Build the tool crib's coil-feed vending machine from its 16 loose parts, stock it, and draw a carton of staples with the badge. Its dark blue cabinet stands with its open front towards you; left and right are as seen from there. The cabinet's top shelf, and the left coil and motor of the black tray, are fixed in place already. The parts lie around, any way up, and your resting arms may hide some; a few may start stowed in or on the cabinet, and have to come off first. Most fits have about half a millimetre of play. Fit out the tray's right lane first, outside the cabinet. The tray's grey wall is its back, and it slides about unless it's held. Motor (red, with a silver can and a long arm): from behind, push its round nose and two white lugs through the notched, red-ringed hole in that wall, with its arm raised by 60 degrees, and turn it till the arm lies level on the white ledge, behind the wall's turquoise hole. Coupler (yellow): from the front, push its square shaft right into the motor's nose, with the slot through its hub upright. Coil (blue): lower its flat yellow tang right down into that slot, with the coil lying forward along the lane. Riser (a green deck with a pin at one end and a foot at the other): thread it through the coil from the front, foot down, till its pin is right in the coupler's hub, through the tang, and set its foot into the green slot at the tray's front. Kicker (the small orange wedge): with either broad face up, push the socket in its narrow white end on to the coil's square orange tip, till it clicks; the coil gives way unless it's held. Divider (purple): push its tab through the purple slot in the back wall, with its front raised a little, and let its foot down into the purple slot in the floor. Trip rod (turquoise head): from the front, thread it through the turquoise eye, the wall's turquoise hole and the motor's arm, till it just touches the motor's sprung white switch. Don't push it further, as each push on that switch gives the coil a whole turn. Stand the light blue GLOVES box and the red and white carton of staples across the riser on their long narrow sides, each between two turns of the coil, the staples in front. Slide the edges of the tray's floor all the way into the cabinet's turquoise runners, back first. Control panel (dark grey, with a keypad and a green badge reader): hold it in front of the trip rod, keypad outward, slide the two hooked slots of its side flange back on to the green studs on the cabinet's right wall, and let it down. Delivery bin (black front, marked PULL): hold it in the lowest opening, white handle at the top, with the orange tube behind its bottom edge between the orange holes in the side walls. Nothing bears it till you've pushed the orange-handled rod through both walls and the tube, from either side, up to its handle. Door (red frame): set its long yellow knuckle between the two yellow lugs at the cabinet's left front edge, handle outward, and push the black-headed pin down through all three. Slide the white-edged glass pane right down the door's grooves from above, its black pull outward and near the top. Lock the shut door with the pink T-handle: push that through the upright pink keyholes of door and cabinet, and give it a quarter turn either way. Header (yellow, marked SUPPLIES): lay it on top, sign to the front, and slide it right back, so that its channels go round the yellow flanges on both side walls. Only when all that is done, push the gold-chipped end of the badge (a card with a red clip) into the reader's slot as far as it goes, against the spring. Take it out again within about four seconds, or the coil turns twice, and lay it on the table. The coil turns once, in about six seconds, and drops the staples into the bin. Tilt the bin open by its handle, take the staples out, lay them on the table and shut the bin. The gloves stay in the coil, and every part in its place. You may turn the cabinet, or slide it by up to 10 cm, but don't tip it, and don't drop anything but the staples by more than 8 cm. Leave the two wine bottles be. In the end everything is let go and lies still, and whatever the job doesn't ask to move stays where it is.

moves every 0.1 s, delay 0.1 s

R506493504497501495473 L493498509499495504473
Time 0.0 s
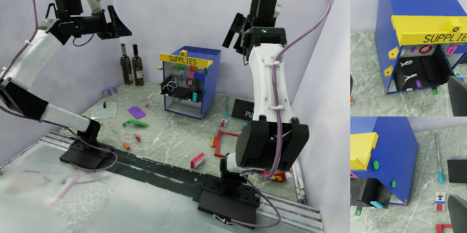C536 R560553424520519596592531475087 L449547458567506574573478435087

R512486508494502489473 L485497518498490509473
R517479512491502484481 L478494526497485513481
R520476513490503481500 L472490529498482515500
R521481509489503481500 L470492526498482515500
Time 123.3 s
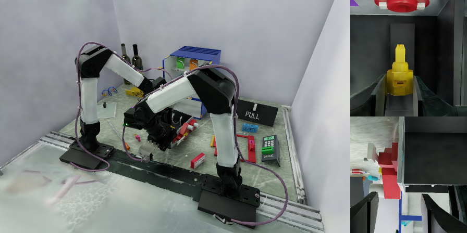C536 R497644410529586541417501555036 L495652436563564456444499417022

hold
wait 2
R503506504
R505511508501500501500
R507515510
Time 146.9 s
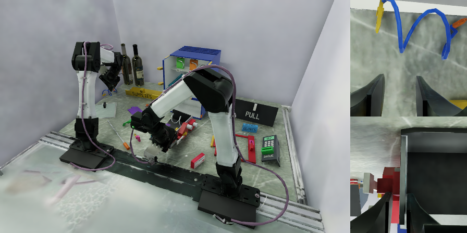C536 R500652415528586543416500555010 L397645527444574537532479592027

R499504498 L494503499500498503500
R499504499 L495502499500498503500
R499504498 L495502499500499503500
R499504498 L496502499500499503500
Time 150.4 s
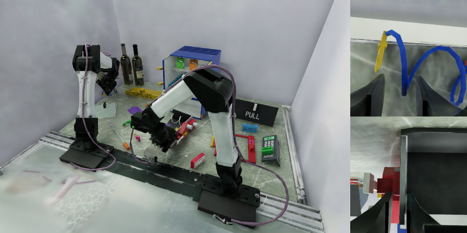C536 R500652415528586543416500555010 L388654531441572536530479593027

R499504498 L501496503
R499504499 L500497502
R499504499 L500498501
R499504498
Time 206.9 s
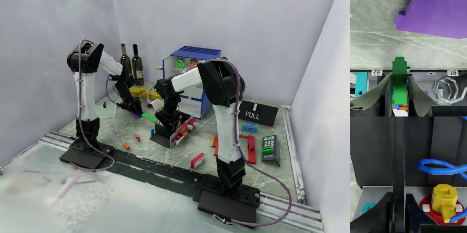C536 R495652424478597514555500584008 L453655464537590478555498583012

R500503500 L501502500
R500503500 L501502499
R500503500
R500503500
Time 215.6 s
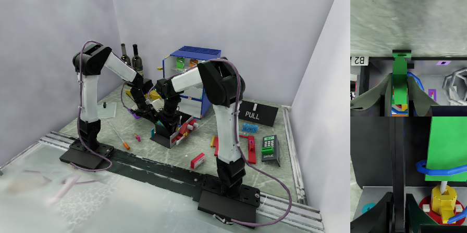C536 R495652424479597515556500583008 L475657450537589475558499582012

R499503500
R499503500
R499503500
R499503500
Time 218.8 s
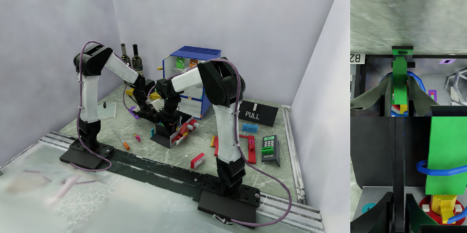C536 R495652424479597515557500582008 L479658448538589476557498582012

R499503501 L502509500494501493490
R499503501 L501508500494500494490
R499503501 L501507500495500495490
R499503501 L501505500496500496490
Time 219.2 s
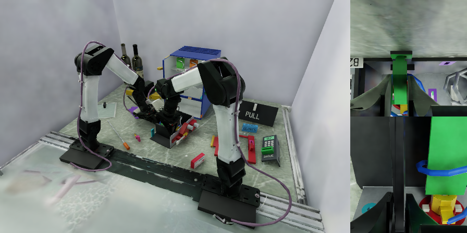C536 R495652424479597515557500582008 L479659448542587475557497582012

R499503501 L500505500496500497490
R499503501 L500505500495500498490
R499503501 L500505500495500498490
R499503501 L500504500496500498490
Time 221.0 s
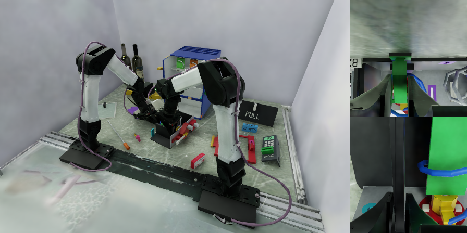C536 R495652424479597515557500582008 L479659448545585472557497582012

R499503501 L500505499
R499503501 L500505499
R499503501 L500505499
R499503501 L500505499
R499503501 L500505499
R499503501 L500505499
R499503501 L500503500499500500490
R499503501 L500501500500500502490
R499503501 L500501501500501501490
R499503501
R499503501 L501503501498501499490
R499503501 L502505501497502498490
R499503501 L502505501497502498490
R499503501 L502505501497502498490
R499503501 L502505501498502497490
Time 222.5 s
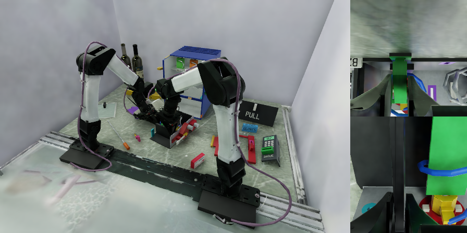C536 R495652424479597515557500582008 L479659448545585471557498582012

R499503501 L502505501498502497490
R499503501 L502505500498502497490
R499503501 L502505500498502497490
R499503501 L502505500498502497490
R499503501 L502505500498502497490
R499503501 L501503500499501499490
R499503501 L500501501500501500490
R499503501
R499503501 L499501502
R499503501 L499503502499500498490
R499503501 L499505502498500496490
R499503501 L500505502498500497490
R499503501 L500505501498500497490
R499503501 L500505501498500497490
R499503501 L500505501498500497490
R499503501 L500505501498500497490
R499503501 L500505501498500497490
R499503501 L500505501498500497490
R499503501 L500505501498500497490
R499503501 L500505501498500497490
R499503501 L500504501498500497490
R499503501 L500503501498500497490
R499503501 L500502501498500497490
R499503501 L500502501498500497490
R499503501 L500501501498500497490
R499503501 L500501501498500497490
R499503501 L500501501498500497490
R499503501 L500501501498500497490
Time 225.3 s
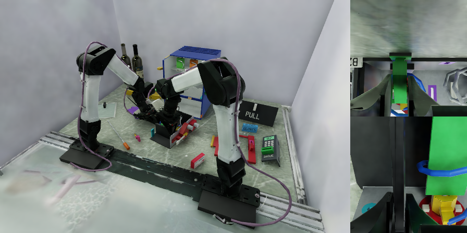C536 R495652424479597515557500582008 L479659448545584471557498582012

R499503501 L500501501498500497490
R499503501 L500501501498500497490
R499503501 L500501501498500497490
R499503501 L500501501498500497490
R499503501 L500501501498500497490
R499503501 L500501501498500497514
R499503501 L500501501498500497506
R499503501 L500501501498500497505
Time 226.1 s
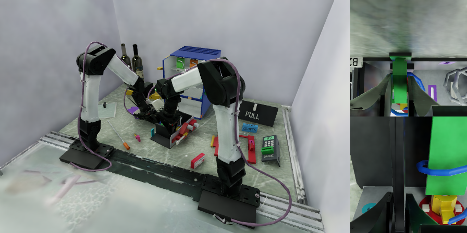C536 R495652424479597515557500582008 L479659448545584470557498582017

R499503501 L500502501498500498500
R499503501 L500503501
R499503501 L500503501
R499503501 L500503501
R499503501 L500503501
R499503501 L500503501
R499503501 L500503501500500501500
R499503501 L500503501502500503500
R499503501 L500503501504500505500
R499503501 L499503502505500508500
R499503501 L499502502507500510500
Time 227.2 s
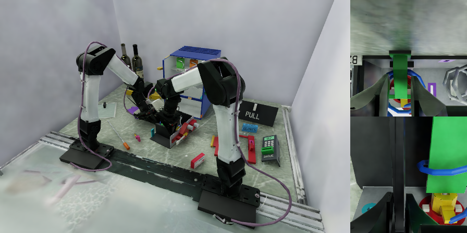C536 R495652424479597515557500582008 L479659448545584470558498582018

R499503501 L498501504508499511500
R499503501 L497500509508497510500
R499503501 L495498513507496509500
R499503501 L495497513506496507500
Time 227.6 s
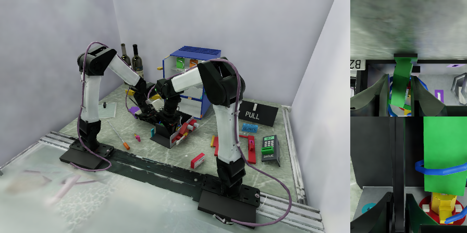C536 R495652424479597515557500582008 L481660445541586471560499580018

R499503501 L495497512506496507500
R499503501 L495497512506497506500
R499503501 L495496512506497506500
R499503501 L496496511506497505500
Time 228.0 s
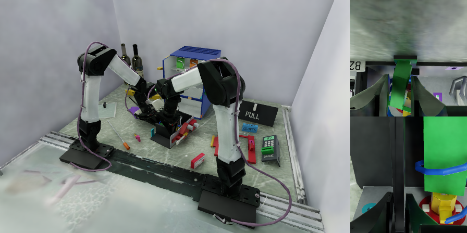C536 R495652424479597515557500582008 L480660446539588472559500581018

R499503501 L498496509505498503500
R499503501 L499498506504499502500
R499503501 L500500504
R499503501
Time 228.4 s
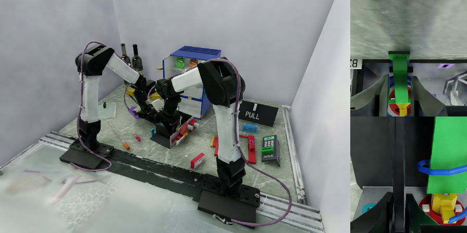C536 R495652424479597515557500582008 L479659448536590477557498582018

R499503501
R499503501
R499503501
R499503501
R499503501
R499503501
R499503501
R499503501 L497490501
R499503501 L493479503
R499503501 L489471507
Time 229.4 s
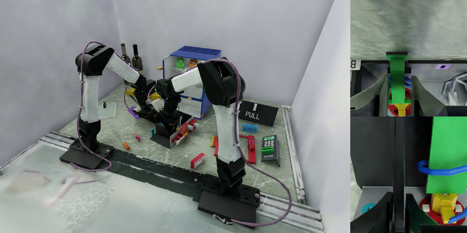C536 R495652424479597515557500582008 L479658449535591477558498582018

R499503501 L486466509501503499500
R499503501 L482476518505509501500
R499503501 L480488522508516503500
R499503501 L478499526510522506500
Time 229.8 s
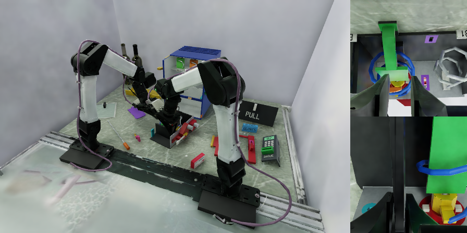C536 R495652424479597515557500582008 L478649453537591480560493580018

R499503501 L476508527511525508500
R499503501 L473513528511526510527
R499503501 L472513528512526510527
R499503501 L472511529513526510520
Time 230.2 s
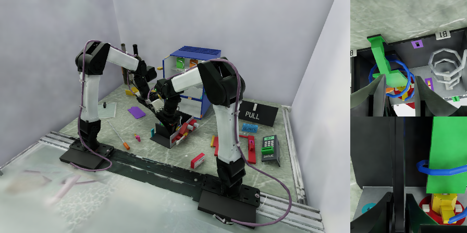C536 R495652424479597515557500582008 L475647463530594485576486564034

R499503501 L473511530514527509500
R499503501 L473512531513527510500
R499503501 L473512532513527510500
R499503501 L473511534513526510500
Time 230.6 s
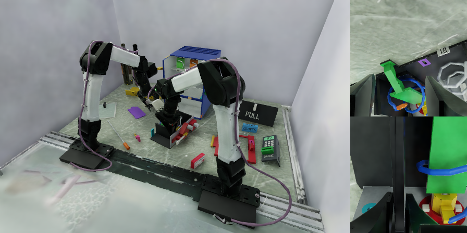C536 R495652424479597515557500582008 L471647472522597492589483542044

R499503501 L473511534514526509500
R499503501 L473511535514526509500
R499503501 L474511536514526509500
R499503501 L476511539515527509500
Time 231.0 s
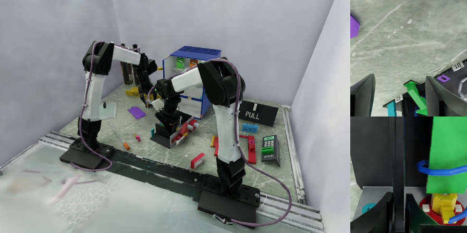C536 R495652424479597515557500582008 L467647480516599500597484517044

R499503501 L477511541516527509500
R499503501 L478510540516525508500
R499503501 L481509539515522507500
R499503501 L483509536513519506500
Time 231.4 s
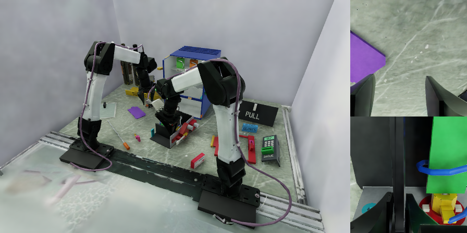C536 R495652424479597515557500582008 L462648488512599509599489491044

R499503501 L487508529510513504500
R499503501 L488509526509511504500
R499503501 L489508524508509503500
R499503501 L490508524508508503500
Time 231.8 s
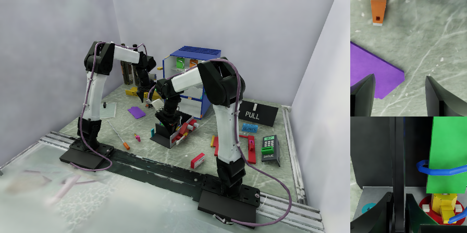C536 R495652424479597515557500582008 L460648493511598515597492477044

R499503501 L490508524508508503500
R499503501 L490508523508507503500
R499503501 L490509523507507503500
R499503501 L490509522507506503500
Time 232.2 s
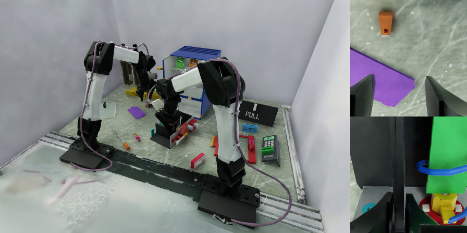C536 R495652424479597515557500582008 L459648496512597519595495469044

R499503501 L491509518505504503500
R499503501 L492508516504502502500
R499503501 L493508514503501502500
R499503501 L493508514503500502500
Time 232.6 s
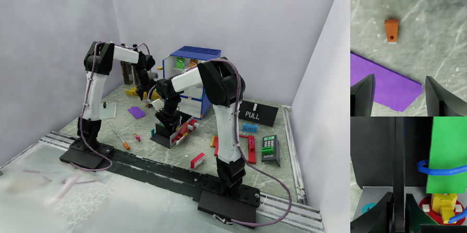C536 R495652424479597515557500582008 L458648498512597521593496464044

R499503501 L494508513503499502500
R499503501 L494507513503499502500
R499503501 L494506512503499501500
R499503501 L496503509
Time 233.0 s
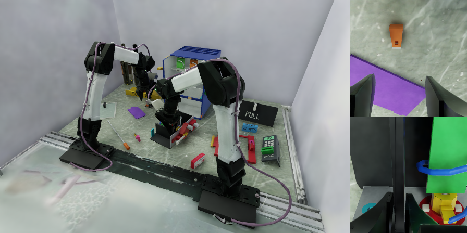C536 R495652424479597515557500582008 L457650499510597521593498464044

R499503501 L499501505
R499503501
R499503501
R499503501 L501501497
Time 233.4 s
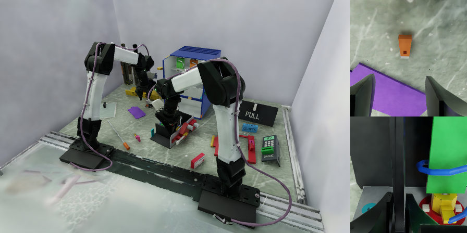C536 R495652424479597515557500582008 L456650502510596524594499465044

R499503501 L501501497
R499503501 L501501497
R499503501 L500501497
R499503501 L500501497
R499503501 L500501497
R499503501 L500501497
R499503501 L500501497
R499503501 L500501497
R499503501 L499501498
R499503501 L499500498
R499503501 L499500498
R499503501 L500501497
R499503501 L500501497
R499503501 L503507503
R499503501 L506512508500500501500
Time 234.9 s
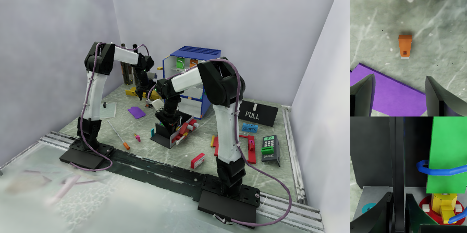C536 R495652424479597515557500582008 L456651501510597524594499465044

R499503501 L508516511
R499503501 L508513512
R499503501 L509507514504500499500
R499503501 L510502516506500498500
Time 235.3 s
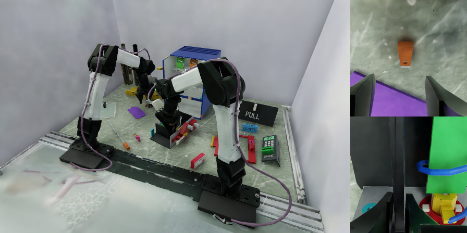C536 R495652424479597515557500582008 L456657501508598519594499465044

R499503501 L510502517506500498500
R499503501 L509503514505500499500
R499503501 L508505513504500499500
R499503501 L507505513504500499500
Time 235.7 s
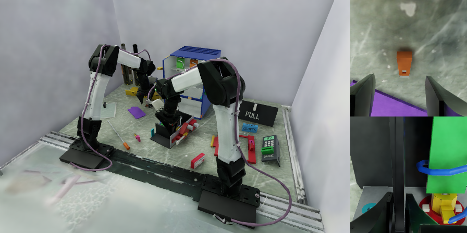C536 R495652424479597515557500582008 L457658502509597521594499465044

R499503501 L508505513504500499500
R499503501 L507506513504500499500
R499503501 L507504511504500499500
R499503501 L506502511504500499500
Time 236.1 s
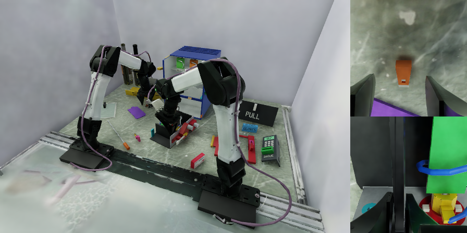C536 R495652424479597515557500582008 L457660503509597521594499465044

R499503501 L506500510504500499500
R499503501 L505500509504500499500
R499503501 L505500508503500500500
R499503501 L505500507
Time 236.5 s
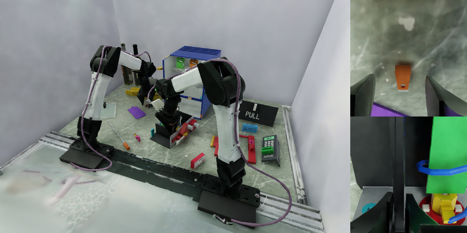C536 R495652424479597515557500582008 L458660504509597523594499465044

R499503501 L504500506
R499503501 L504499506
R499503501 L503496506
R499503501 L502495505
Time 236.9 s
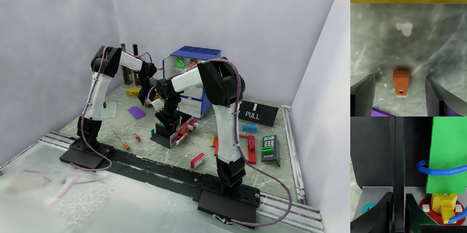C536 R495652424479597515557500582008 L458661505509597523594500465044

R499503501 L501497503
R499503501
R499503501
R499503501
R499503501 L500499499500500500460
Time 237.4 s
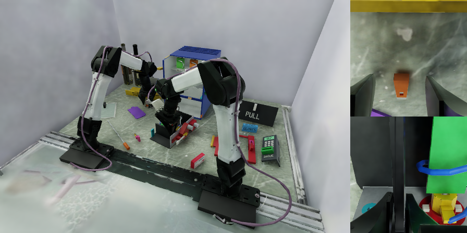C536 R495652424479597515557500582008 L459661506509596525594500465044

R499503501 L500499499500500500460
R499503501 L500499499500500500468
R499503501 L500499499500500500488
R499503501 L499500499500500500488
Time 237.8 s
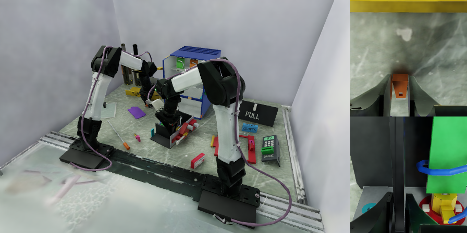C536 R495652424479597515557500582008 L459661506509596525594500465013

R499503501 L499500499500500500488
R499503501 L500499499
R499503501 L500500499
R499503501
R499503501
R499503501
R499503501
R499503501
R499503501
R499502501500498500514
R500501501500499500512
R500501501500499500511
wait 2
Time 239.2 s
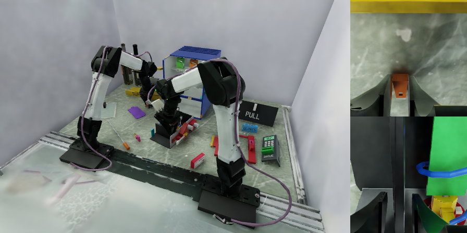C536 R495652424478596515557500582020 L459661506509596525594500465013

hold
hold
R503489498 L499487499
R505478496 L499475499
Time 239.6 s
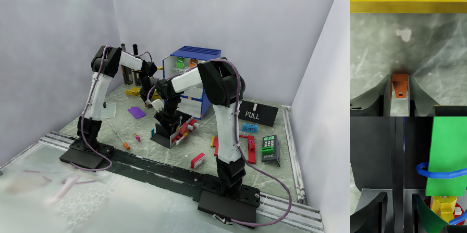C536 R495652424478596515556499583020 L459661506509596525594500465013

R506471495 L497465489
R505464498501502501500 L496455480
R504461500502502502500 L496451475
R503466502504507505500 L495454467
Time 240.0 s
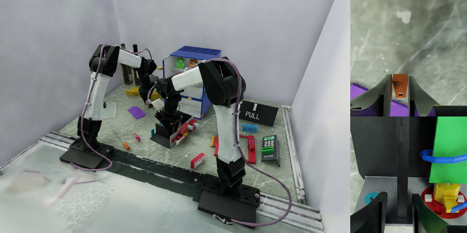C536 R496649422481597512556501583020 L459654503509596525593500464013

R502474504504511507500 L493463462
R501481505504515509500 L491469459496498502490
R501487505504518510500 L491470458495498502490
R502491506504520511500 L492469458496498502490
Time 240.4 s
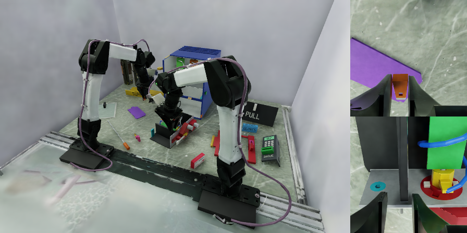C536 R496644423478596516560500580020 L458641494511596527593500463013

R500491507504521511500 L493468457496498502490
R498488510505521512500 L494469456496498502490
R497487511506521513500 L494471455495498502490
R498488511506521513500 L493472455495497503490
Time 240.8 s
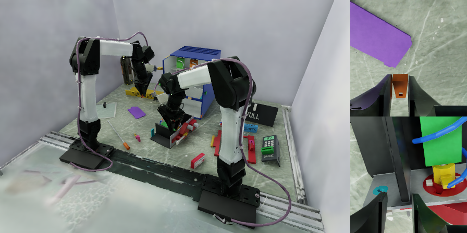C536 R497645423475594521572503570020 L458631483511596527593499463013

R498488511507521513495 L494474454495497503490
R497488512507521513495 L495474454495497503490
R498488513507522513500 L496474454495497503490
R498487514507522513500 L497476453495496503490
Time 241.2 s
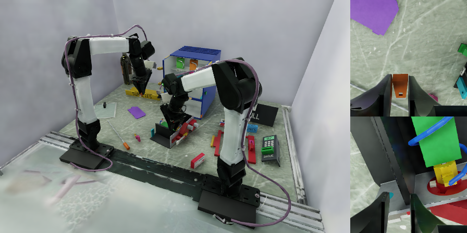C536 R496645423471591528581508558016 L459622471512596526593499463013

R499487515507522512500 L500476454495496504490
R499486515507522512500 L502476455496496503490
R499487515508522512500 L508479457497496503490
R500487515508522513500 L513483459497495502490
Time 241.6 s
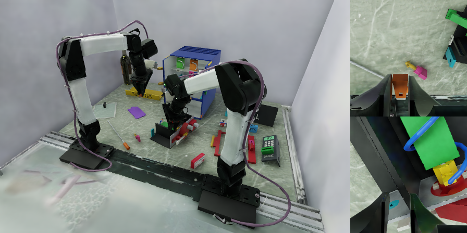C536 R496645424469588536589513544015 L462617457510597523593500462013

R500487515508522513500 L517486462497494502490
R500486516508522513500 L522500474497494502490
R500486517508523513500 L525512485498493503490
R500486517508522512500 L528524494497493504490
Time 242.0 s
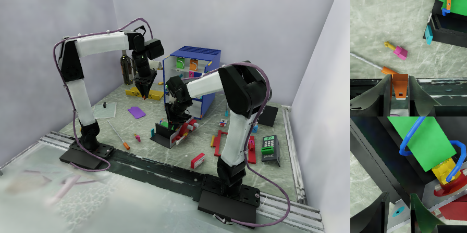C536 R496645425469584544593519530015 L468614445510597521593499462013

R500486516508522512500 L530533505498494504490
R500486516508522512500 L531536513499495502490
R500486515508522513500 L530537518500496500490
R500485515508522513500 L528539522
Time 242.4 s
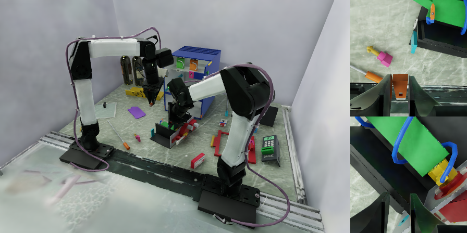C536 R497645427471581551596525514015 L476623445506598519594501466013

R499485515508521513500 L525542524
R498484515509520512500 L523541525
R497484513508516510500 L516532520
R497484511508515510500 L512527521
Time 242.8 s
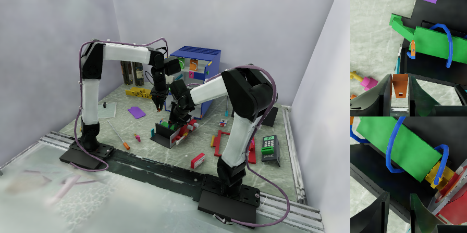C536 R497645429474577558595532499015 L484633449506598519594500466013

R498485511507513509500 L508523520
R499486510507513509500 L507523520
R499486510507511508500 L506523518
R498486509507510507500 L505520516498500502490
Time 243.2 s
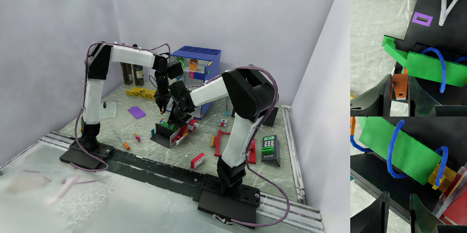C536 R497645430477575562593537491015 L487639453507598520595500468013

R498485509506509506500 L504516514
R498485509506508506500 L503514514
R499486508506508506500 L504511513
R499486508506508506500 L505510513
